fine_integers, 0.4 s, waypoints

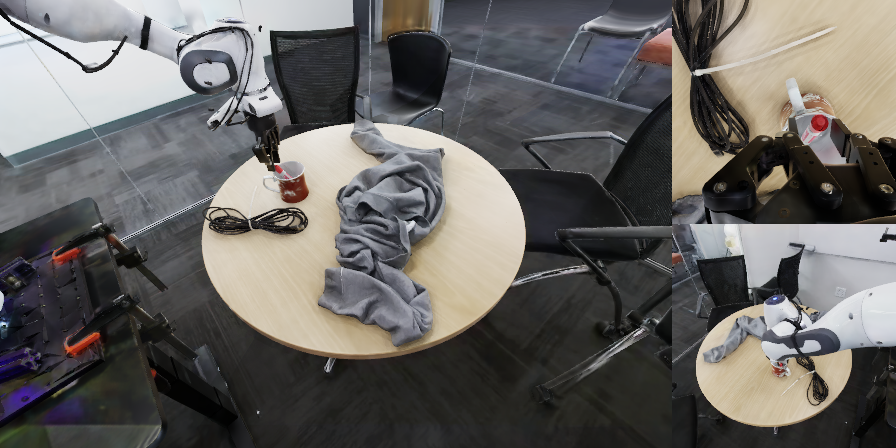R 617 180 121, -2 -3 -100, 76 65 -4, 40. Camera 341 -503 595, 39 57 -73, 77 -63 -9
61693,18012,12075,-13011,-28463,545,4003

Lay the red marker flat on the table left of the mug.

62342,18256,10779,-13202,-28558,150,3966
